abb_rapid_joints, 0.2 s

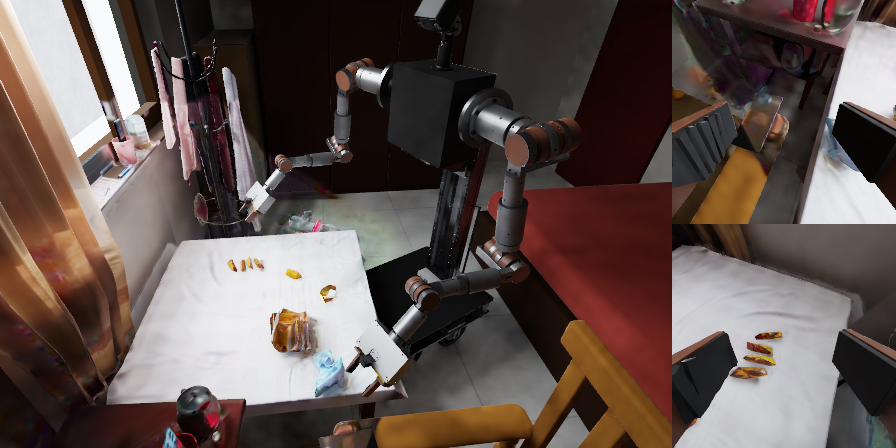R joints -101 78 112 -99 24 46 -11, 666 -466 224, 74 -1 -67, 1 -100 2, 72. L joints -81 -89 92 -99 13 44 -21, 665 458 219, 74 0 -67, 0 -100 0, 72. Torso joints 581. Base. Camera 1003 919 1111, -41 -71 -56, -87 50 0
T_ROB_R: MoveAbsJ [-100.6,77.5,112.5,-98.8,24.0,46.3,-10.7], vmax, fine, tool0;
T_ROB_R: g_MoveTo 72.0;
T_ROB_L: MoveAbsJ [-81.2,-89.3,92.2,-99.2,13.2,44.2,-20.9], vmax, fine, tool0;
T_ROB_L: g_MoveTo 72.0;
Set_torso [580.7];
Set_base [0.0,0.0,0.0];

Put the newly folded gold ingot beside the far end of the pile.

T_ROB_R: g_MoveTo 71.3;
Set_base [9.7,2.1,1.2];
